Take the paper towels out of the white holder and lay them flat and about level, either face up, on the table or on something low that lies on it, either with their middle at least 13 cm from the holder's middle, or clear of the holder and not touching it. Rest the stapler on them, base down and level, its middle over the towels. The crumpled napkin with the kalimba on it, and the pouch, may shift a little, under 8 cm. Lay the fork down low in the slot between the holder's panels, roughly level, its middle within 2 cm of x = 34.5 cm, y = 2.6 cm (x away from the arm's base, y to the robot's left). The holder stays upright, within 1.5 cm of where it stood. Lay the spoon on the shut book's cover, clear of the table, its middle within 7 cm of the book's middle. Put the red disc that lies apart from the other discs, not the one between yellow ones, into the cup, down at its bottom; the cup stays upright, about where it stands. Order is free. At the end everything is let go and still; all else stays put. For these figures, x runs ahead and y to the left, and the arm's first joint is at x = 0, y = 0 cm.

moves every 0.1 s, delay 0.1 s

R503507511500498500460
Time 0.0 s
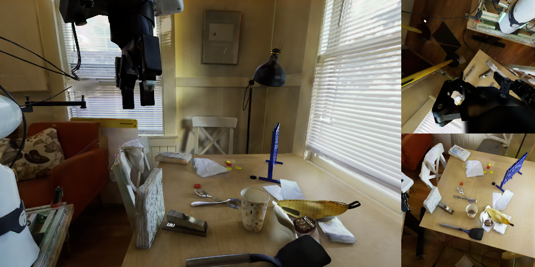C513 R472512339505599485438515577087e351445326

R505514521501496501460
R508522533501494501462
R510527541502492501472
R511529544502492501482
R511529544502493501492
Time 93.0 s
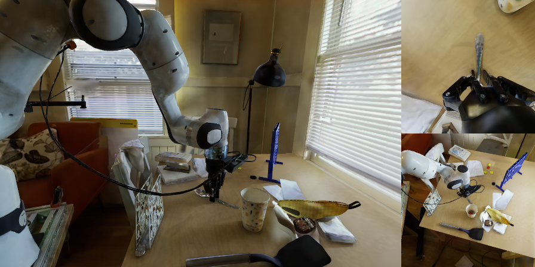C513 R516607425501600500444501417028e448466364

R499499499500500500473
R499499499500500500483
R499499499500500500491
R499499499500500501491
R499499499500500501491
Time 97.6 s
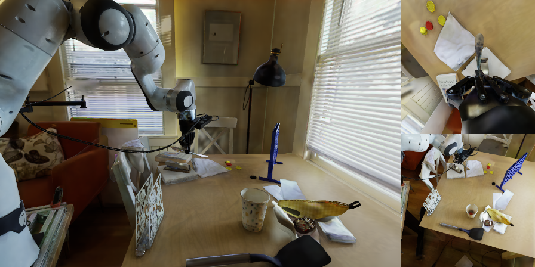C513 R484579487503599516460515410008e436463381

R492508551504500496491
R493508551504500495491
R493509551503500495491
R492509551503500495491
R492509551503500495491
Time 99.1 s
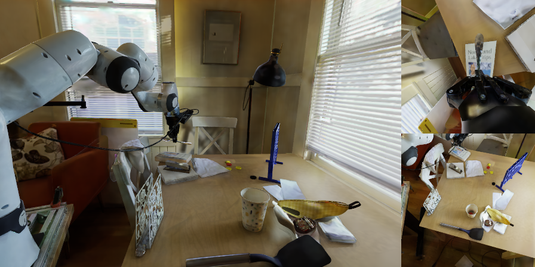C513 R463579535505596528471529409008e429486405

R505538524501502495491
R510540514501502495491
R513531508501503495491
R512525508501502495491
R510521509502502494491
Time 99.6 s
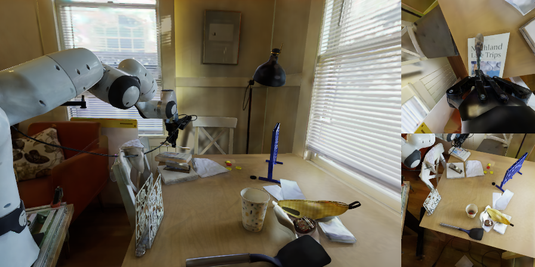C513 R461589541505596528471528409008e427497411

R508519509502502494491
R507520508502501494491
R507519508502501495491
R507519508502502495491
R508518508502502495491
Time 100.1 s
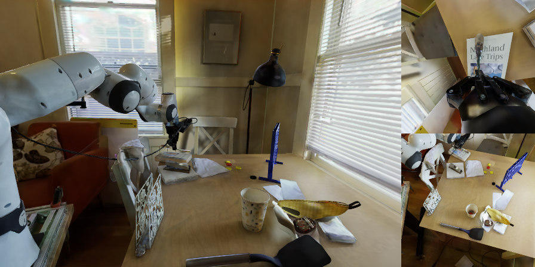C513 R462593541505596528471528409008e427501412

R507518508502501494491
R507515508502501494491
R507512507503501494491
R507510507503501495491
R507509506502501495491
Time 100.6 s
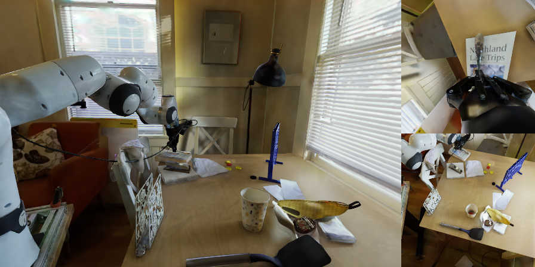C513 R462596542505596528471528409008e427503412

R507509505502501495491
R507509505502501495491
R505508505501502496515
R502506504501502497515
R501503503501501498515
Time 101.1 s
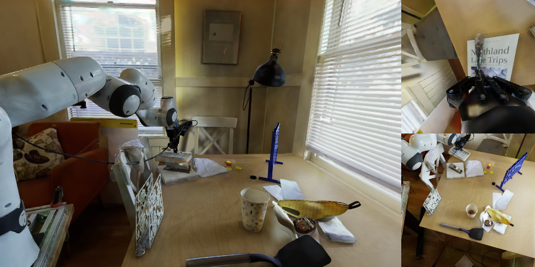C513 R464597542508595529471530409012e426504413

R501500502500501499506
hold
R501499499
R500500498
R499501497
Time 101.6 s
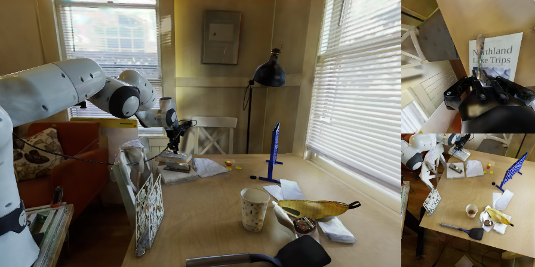C513 R464597544510595530471532410023e426505413

R499501497
R499501497
R499500498
hold
hold
hold
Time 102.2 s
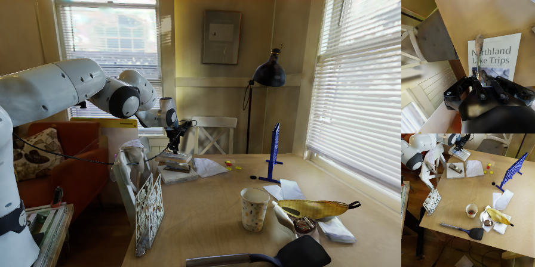C513 R464598543510595529471531410023e426505413

hold
R498488496
R497477493
R494460485500499501540
R491447477500499501540
R487439467499499501540
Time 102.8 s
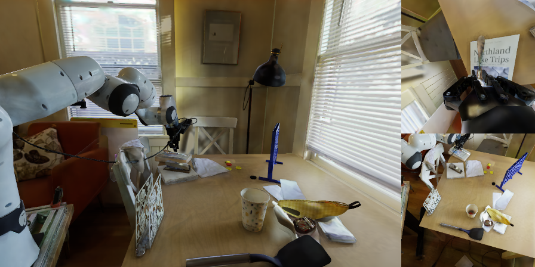C513 R464593544511595530471532410031e426501412

R483437459499499501540
R480438453498499502540
R478441450498499502533
R481459457498500502524
R484478465498500502515
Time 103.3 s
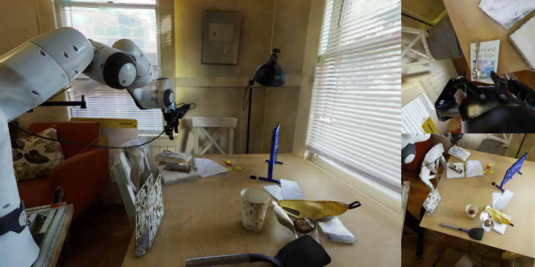C513 R462570536511594531471533410077e426482405

R486493474498500502505
R488501481
R490502486
R492500489
R493498491
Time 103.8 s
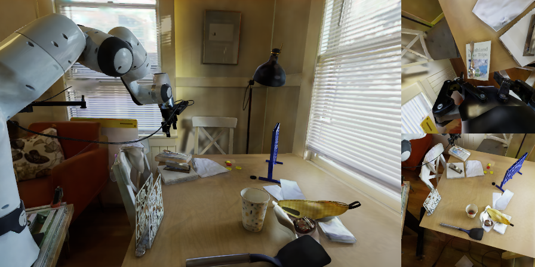C513 R460567531511595529470531410087e426474400

R493499493
R493502495
R495504498
R498504500
R500502502
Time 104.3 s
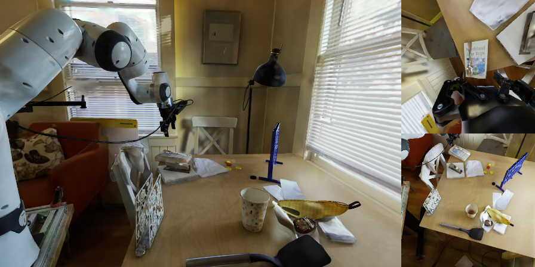C513 R458566528510595529470531410087e426471398

R501501503
R502500503
R502500503
R502500503
R501500503
R501500503
R501500503
R501500503
R501501503
R500501502
R500502502
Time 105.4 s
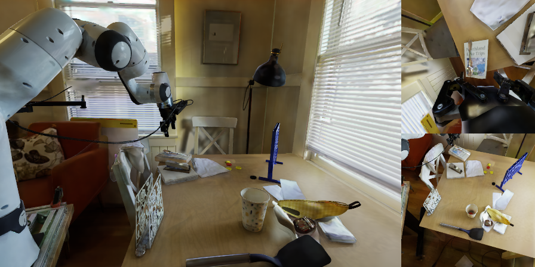C513 R458566528510595529471531410087e426471398

R500502502
R500502501
R499502501
hold
hold
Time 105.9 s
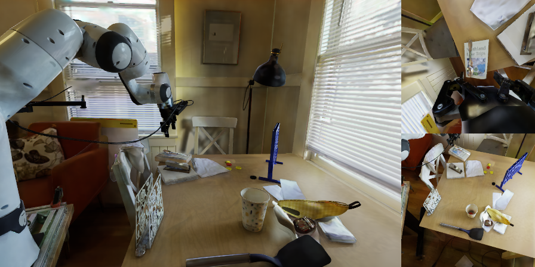C513 R459566529510595529471531410087e426472399

hold
hold
hold
hold
hold
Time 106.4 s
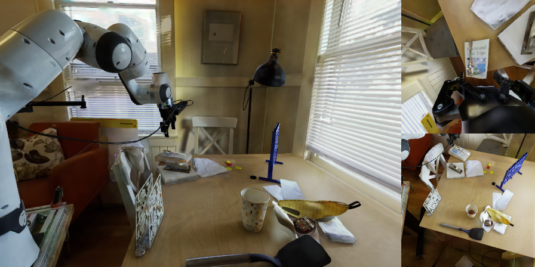C513 R458566529510595530471531410087e426472399

hold
hold
hold
hold
hold
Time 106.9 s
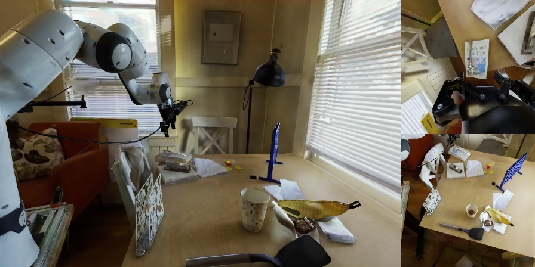C513 R458566529510595530471531410087e426472399

hold
hold
hold
hold
hold
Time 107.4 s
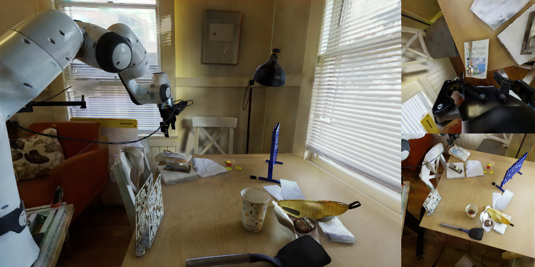C513 R458567529510595529471531410087e426472399

done
